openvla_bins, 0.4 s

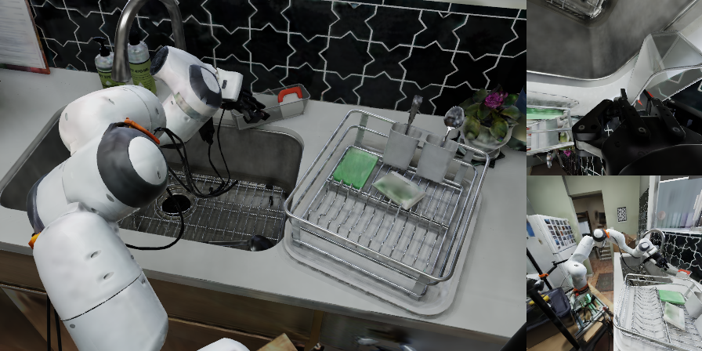R -3 -171 1224, 64 22 74, -34 -78 53, 30. Camera 848, 0 -68 -73

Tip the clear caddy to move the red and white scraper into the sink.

128 128 128 128 128 127 86
